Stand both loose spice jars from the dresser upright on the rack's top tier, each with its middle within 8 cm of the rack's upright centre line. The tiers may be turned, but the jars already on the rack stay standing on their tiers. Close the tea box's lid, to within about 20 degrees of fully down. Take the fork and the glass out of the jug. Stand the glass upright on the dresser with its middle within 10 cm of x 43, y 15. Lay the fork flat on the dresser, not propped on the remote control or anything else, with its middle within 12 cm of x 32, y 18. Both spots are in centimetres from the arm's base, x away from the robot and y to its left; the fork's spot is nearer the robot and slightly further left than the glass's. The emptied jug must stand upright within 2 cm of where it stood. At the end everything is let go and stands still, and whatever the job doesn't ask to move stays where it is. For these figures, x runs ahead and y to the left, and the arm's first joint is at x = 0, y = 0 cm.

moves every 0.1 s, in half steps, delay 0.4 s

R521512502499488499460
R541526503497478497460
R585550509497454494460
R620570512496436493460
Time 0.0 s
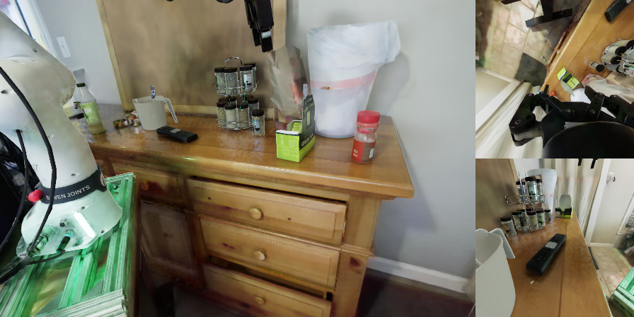C528 R511515398514598510489492599088e386437364

R651586516496424493460
R668594520496418493466
R660594524496420493476
R648592524495422491486
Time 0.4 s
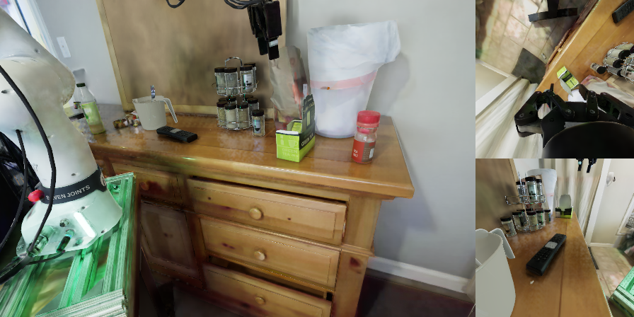C528 R518520399516598511471494595055e394437365

R612596533497446494500
R582600539499468496500
R536586545500484497500
R502570552502492496500
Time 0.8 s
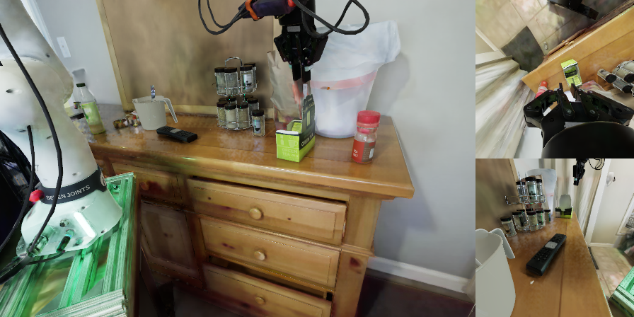C528 R535533400514598514439498579023e412438370

R471542554503496497500
R447522554
R437520550
R430524545
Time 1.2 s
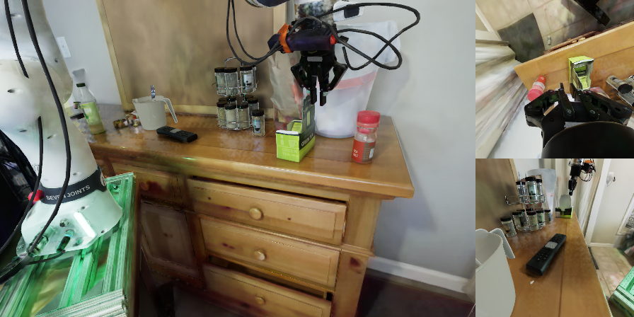C528 R545549405512598514426500568021e427442375

R436534534
R444544527
R458542517
R470538511
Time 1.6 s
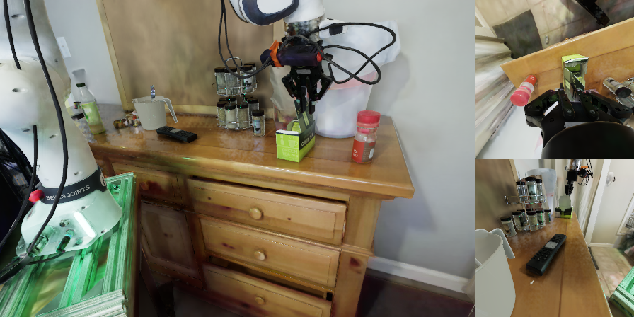C528 R540556413512598514424499566021e427443377

R484522506
R491510505
R497502506
R500498506
